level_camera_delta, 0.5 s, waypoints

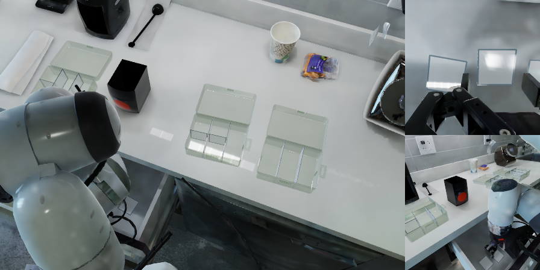R -297 1130 352, 0 100 0, -95 0 31, 63. Camera 962, 0 89 45, 100 0 0

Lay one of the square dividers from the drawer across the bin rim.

R498518504500500500499
